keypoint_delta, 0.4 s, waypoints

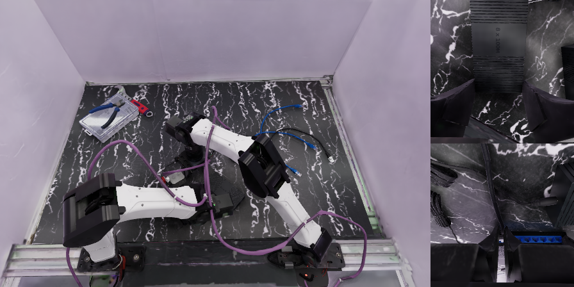R -98 819 391, 0 100 -5, 63 -4 -77, 5. L -94 815 255, -35 81 47, 81 1 58, 65. Camera 843, 0 84 53, 100 0 0

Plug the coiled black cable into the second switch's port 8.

R516507499475497478464497484 L500520493477513466519506495
